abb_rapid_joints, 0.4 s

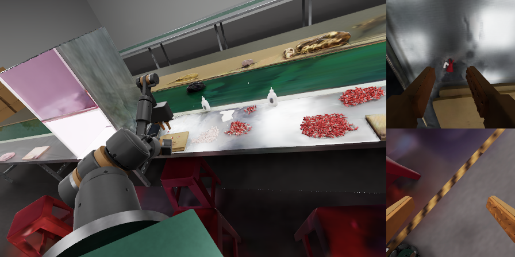R joints 116 -88 73 76 -8 -51 -157, 489 -420 -325, 48 0 -88, -4 -100 -2, 72. L joints -125 -39 45 -76 -27 121 1, 305 915 29, 0 1 -100, 71 -71 0, 28. Base. Head 63 49. Camera 207 42 545, 21 80 -56, 82 -46 -34
T_ROB_R: MoveAbsJ [115.9,-88.4,73.0,76.1,-7.7,-51.4,-156.8], vmax, fine, tool0;
T_ROB_R: g_MoveTo 72.0;
T_ROB_L: MoveAbsJ [-125.1,-39.0,45.2,-76.4,-26.9,121.1,1.0], vmax, fine, tool0;
T_ROB_L: g_MoveTo 28.5;
Set_base [0.0,0.0,0.0];
Set_head [62.8,49.1];

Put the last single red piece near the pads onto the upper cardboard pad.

T_ROB_L: MoveAbsJ [-124.2,-40.3,44.9,-75.8,-26.6,119.2,1.5], vmax, fine, tool0;
T_ROB_L: g_MoveTo 28.0;
Set_head [62.8,49.2];
